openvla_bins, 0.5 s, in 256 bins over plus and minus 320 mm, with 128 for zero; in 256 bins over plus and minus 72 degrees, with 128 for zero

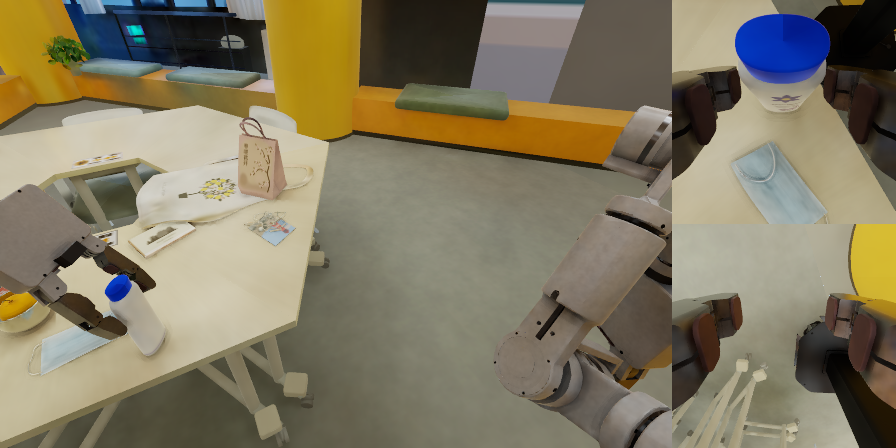R 448 282 618, 2 77 64, 1 64 -77, 101. L -419 173 659, 50 69 52, -7 63 -77, 102. Base. Camera 677, -1 -78 -63

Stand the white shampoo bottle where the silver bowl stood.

128 128 128 128 128 128 255 125 123 125 128 128 128 254 128 128 128
